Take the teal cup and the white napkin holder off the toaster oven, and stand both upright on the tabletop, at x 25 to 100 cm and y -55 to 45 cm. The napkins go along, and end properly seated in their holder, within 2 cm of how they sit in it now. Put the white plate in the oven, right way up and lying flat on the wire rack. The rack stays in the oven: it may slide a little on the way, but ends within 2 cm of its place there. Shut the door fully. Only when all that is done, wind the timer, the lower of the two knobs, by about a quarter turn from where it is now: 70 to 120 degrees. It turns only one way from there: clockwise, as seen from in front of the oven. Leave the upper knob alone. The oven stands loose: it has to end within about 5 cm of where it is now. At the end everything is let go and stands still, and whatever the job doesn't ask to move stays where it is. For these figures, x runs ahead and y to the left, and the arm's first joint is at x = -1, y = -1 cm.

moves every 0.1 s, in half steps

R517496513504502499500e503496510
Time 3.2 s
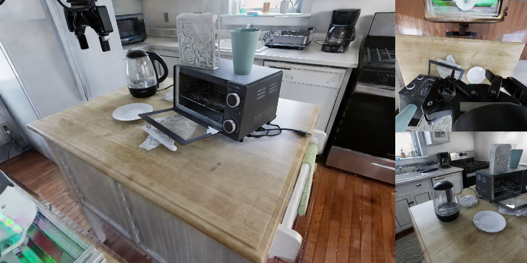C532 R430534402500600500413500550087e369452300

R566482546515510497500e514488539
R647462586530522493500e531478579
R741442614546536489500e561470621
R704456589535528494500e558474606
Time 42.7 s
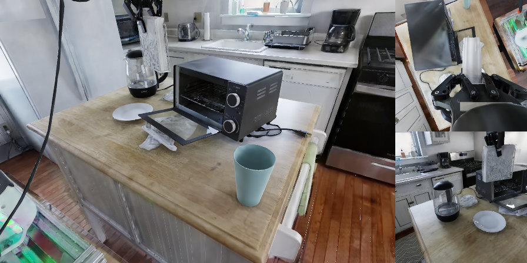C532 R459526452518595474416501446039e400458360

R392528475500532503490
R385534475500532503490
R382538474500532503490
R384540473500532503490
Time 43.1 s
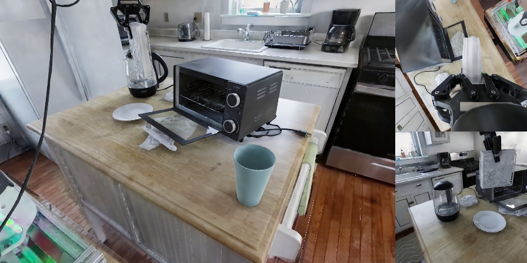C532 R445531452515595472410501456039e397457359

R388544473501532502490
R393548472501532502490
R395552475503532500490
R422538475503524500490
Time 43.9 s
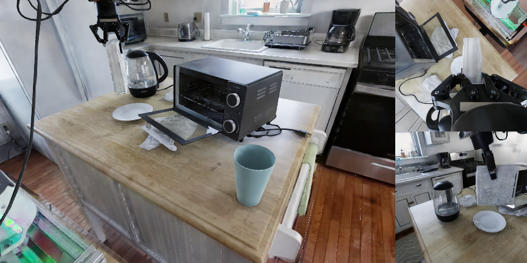C532 R422544452508595469403500477039e393456359

R419538477503524500490
R416540477503526500490
R407546478503528500490
R425536475501524502490
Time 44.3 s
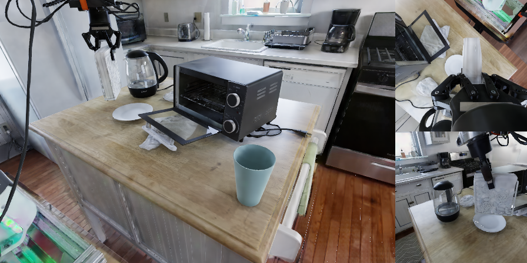C532 R412551452506595469401501485039e392456359

R422538478501524502490
R419542477501526502490
R409548480501530502490
R426538480501524502490
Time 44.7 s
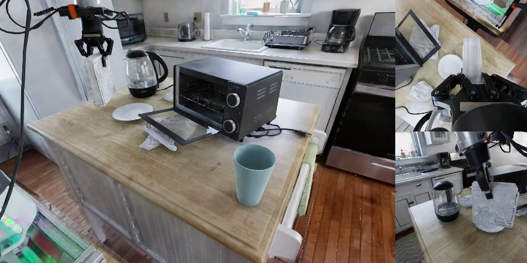C532 R403556452503595469400501494039e390456359

R423542482501526502490
R420546482501528502490
R411552483501530502490
R427542481500524503490
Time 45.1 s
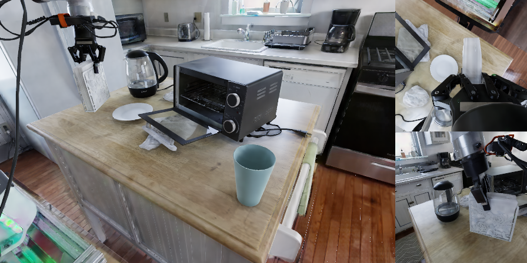C532 R393562452500595470400501503039e389457360

R424544481500524503490
R420546482500528503490
R418548483500530503490
R430554482498524501490
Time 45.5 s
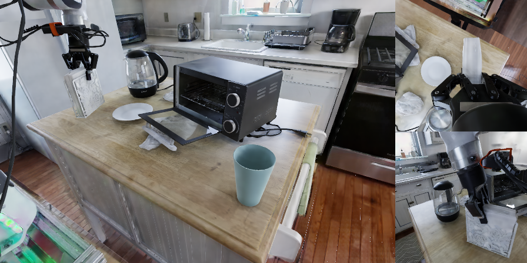C532 R384569453497595470401501511039e388458362

R447556479498520501490
R466556480498516501490
R477554479500514503490
R485536479500512503540
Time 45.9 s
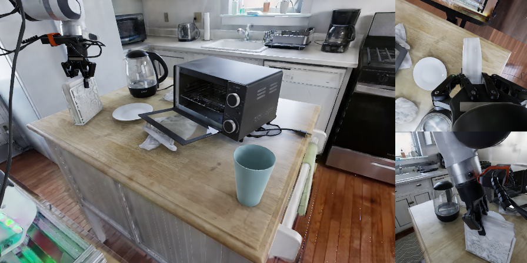C532 R380576453497595470401501514039e387459365

R485520479498510501540
R486516478498510501540
R486516478498510501540
R486516478498510501532
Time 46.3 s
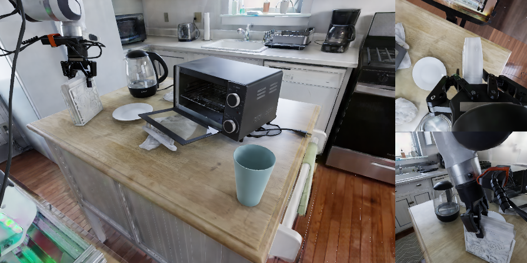C532 R380576453497595470401501515070e387460365

R485516476498510501523
R486514478497508502513
R490508483498506501500
R496500488
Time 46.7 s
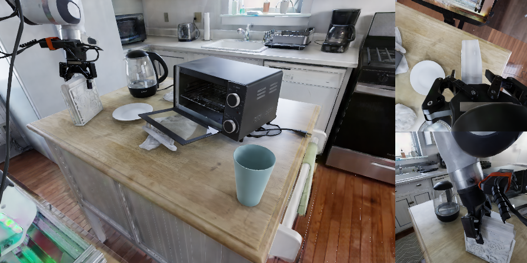C532 R378579451495595469402501518087e387459365

R501496494
R502492496
R502494499
R500496500
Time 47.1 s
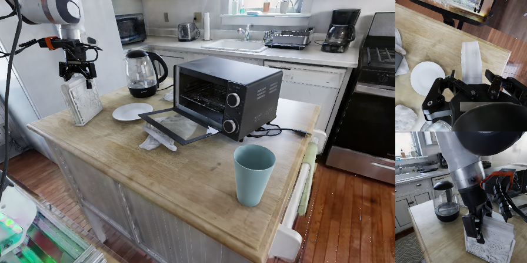C532 R378578450495595470402501519087e387459364

hold
hold
R501476509
R503448518
R506412528
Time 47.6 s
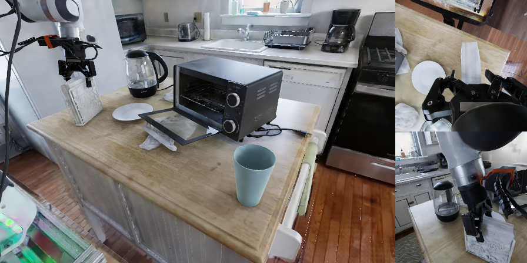C532 R378576451495596471402501519087e387458363

R506382535
R519400519504508505500
R530430500511518509500
R545472477518528511500
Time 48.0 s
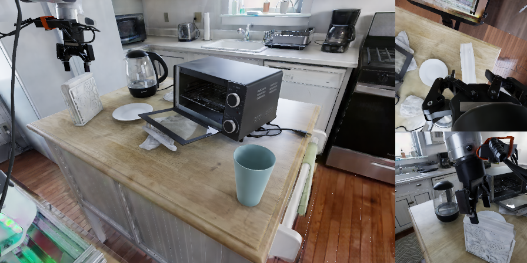C532 R380562455491597476403497525087e387456358

R557500459523534515500
R561516451528538514500
R560520444531538515500
R559518442534538512500
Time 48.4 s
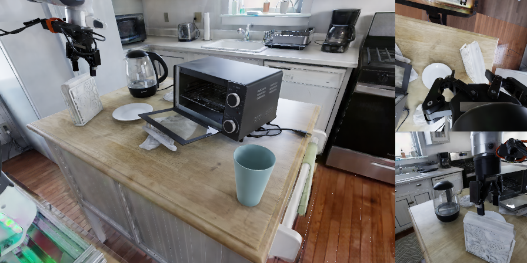C532 R389564450480598492412485544087e387451347

R556516442534536512500
R555518443534536512500
R554518446534536512500
R552522449535536511500
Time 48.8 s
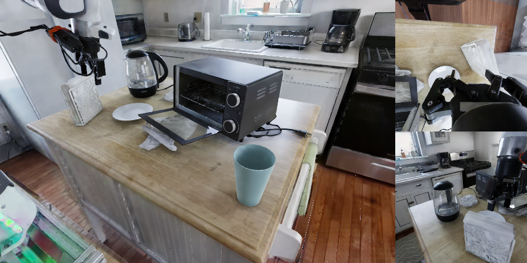C532 R398568444473595514425470559087e385448335

R551524451534536510500
R549526455534534510490
R545528457533534511490
R543530461533534511484
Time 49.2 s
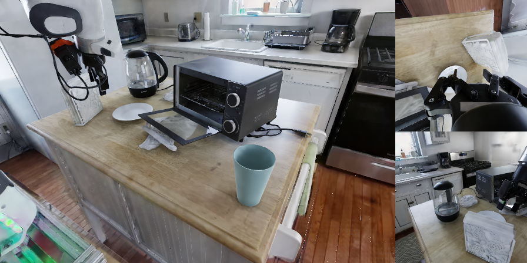C532 R406573437473589536442455568076e383447327

R541532465534534510493
R538534470534534510485
R538536475534532510492
R539538479534532510485
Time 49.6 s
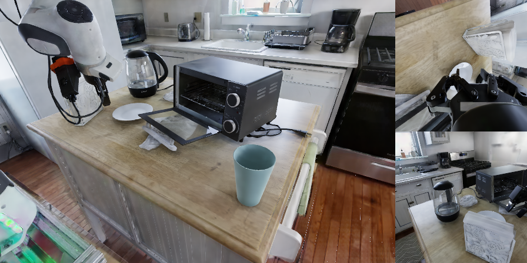C532 R412579430477580556462440570063e385447326

R543538484534532510489
R545542487533532508485
R544544493534532510491
R534530505526520506492
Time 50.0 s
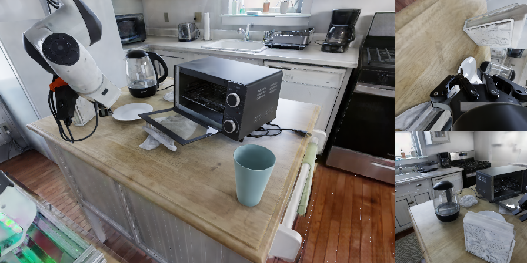C532 R417586424486569571481428567046e388448328

R538526507525518504492
R537522510525518504492
R535520511525518504494
R530516510521512502500
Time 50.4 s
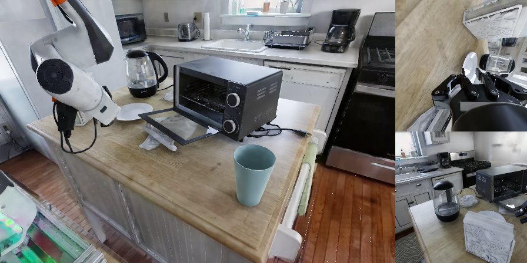C532 R421590422492562578492421561037e391448332

R530514510519510499492
R528510514519508499492
R528508514518508497492
R529508513516508498500
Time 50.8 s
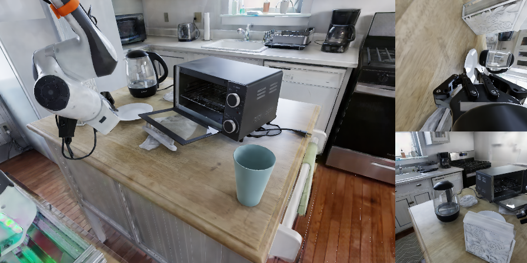C532 R423592421496557582498418557029e393449335

R529510513516508498500
R528508512516508498500
R528508512515506497500
R525506514511504495500
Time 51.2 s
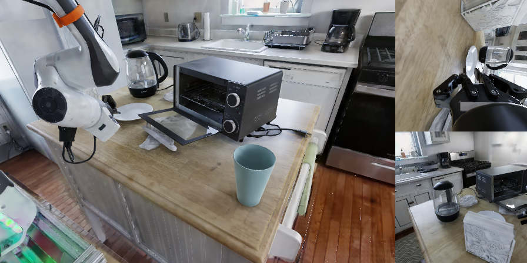C532 R424594420499554584503416554030e395450338

R522502516510500493500
R519498519510498493500
R517494520510498493500
R519494519507498492500
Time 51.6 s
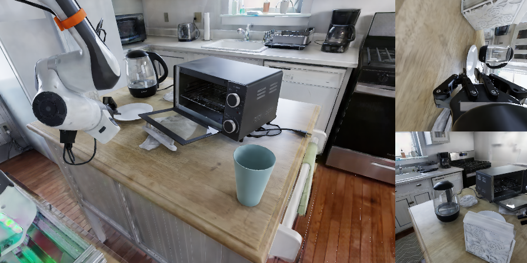C532 R425595419499553585504415553030e396450339

R519494519507498492500
R515496517505498494500
R513498515
R508502511
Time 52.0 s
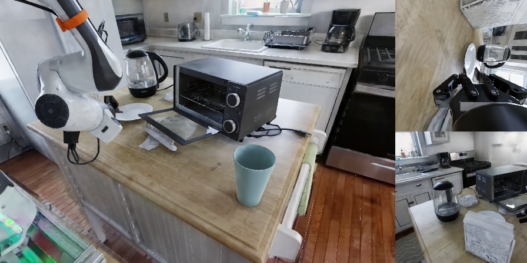C532 R427594421500550587501413550030e397450340

R505502506
R501502504
hold
hold
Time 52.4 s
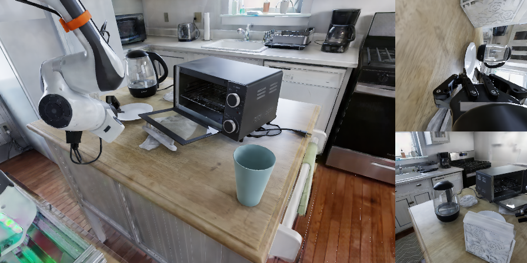C532 R427594422500550587500413550030e397451341

R496498501
R496498501
R496498501
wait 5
R499510506
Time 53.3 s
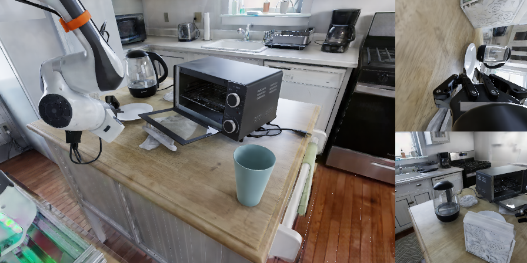C532 R427594422500550587500413550030e397451341

R499522516
R497538527
R498554538
R497564544
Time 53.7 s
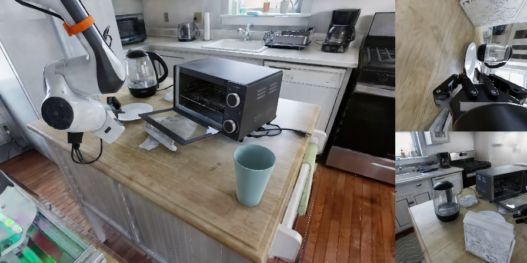C532 R427597425501549587502413549030e399452346

R497568547
R497558547
R499546546
R499532543
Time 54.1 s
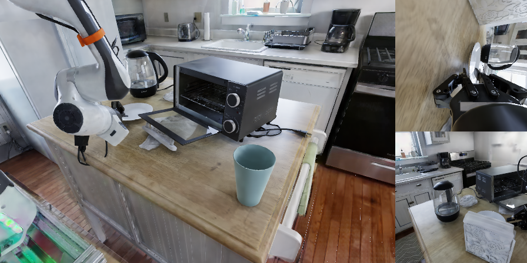C532 R427603431501550587502413550030e401457356

R499520540
R498514538
R498514534
R496514532
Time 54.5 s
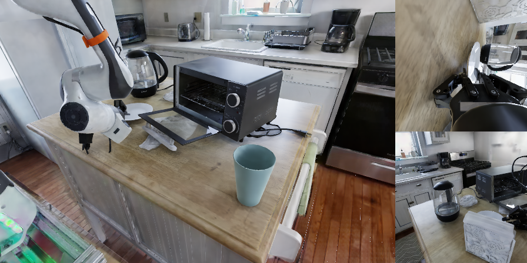C532 R427604436501549587501413549030e402458359

R496514532
R497514522
R497514512
R498514507
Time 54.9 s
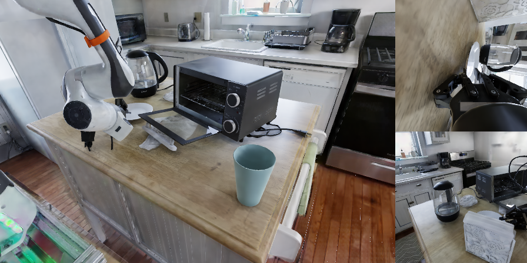C532 R427604439501548587500413548030e402459360

R497514502
R497514502496500501470
R497514502496500501470
R497514502496500501473
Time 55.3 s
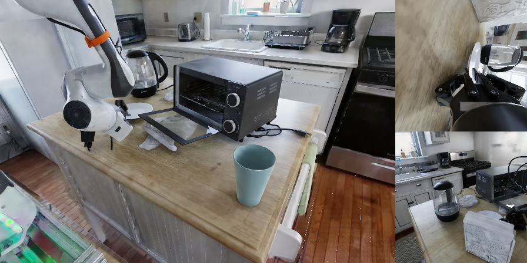C532 R427605439501550587500413550013e402459361

R498508504498500501483
R502502503500500500492
hold
R502504496
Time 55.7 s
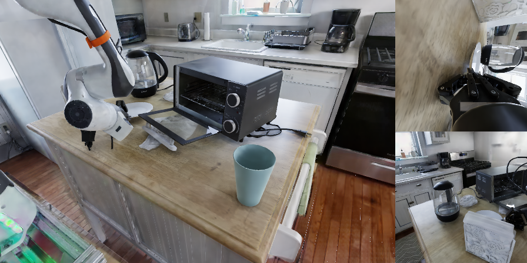C532 R426605440500550587500413550004e402460361

R501504494
R501504494
R501504494
R501504494
R501504494
R501488494
R501474494
R501452494
R501432494
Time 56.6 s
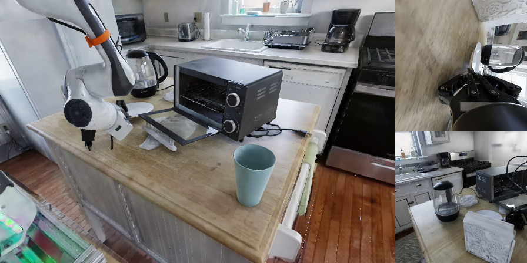C532 R427604440501551586500414551004e401459360

R499422496
R493418498
R488426501507498502497
R486440501507496502497
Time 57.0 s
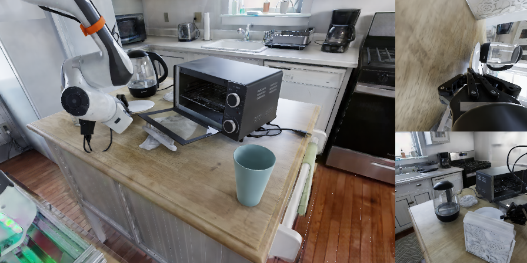C532 R429599439502553585500415553003e399456355

R483452500507496502497
R483460500507496502497
R484462502507498502497
R485462503507498502497
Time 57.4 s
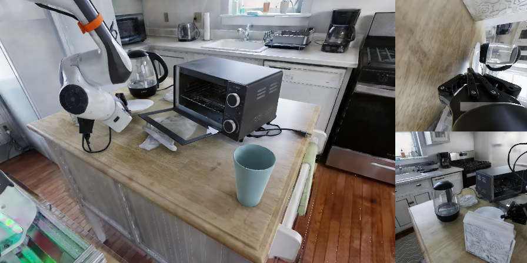C532 R428597439502553585500415553003e398455353

R488464504507498502497
R491470504507498502497
R494480502
R498492501
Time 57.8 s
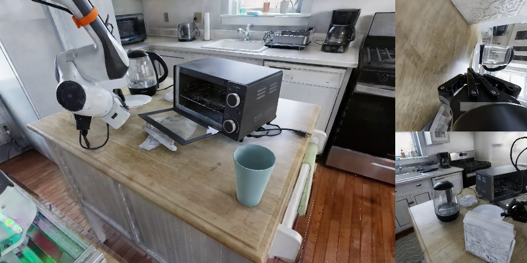C532 R427593439500550586500414550003e397453349

hold
R501504502
R502506503
R502506503
R502506503
R502506503
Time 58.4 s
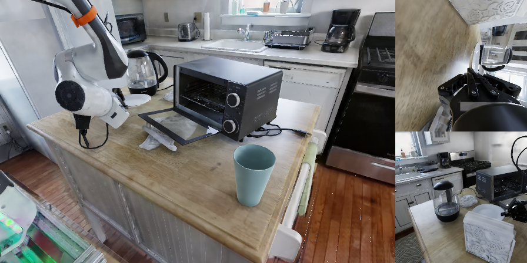C532 R426592439500550587501413550003e397453349

R503506500
R503506500
R503506500
R502504503
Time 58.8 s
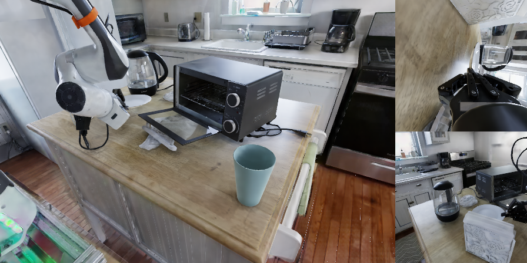C532 R426593439500550587501413550003e397453349

hold
R502500503
R502498503
R502498503
hold
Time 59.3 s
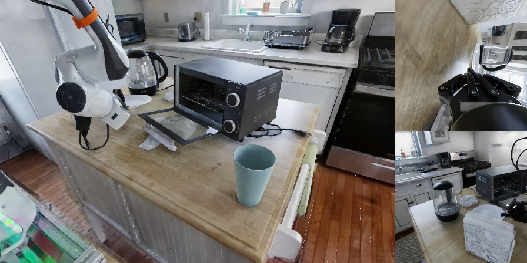C532 R427593439500550587501413550003e397453350

hold
hold
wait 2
R520490480499506498497
R541480461500512500497
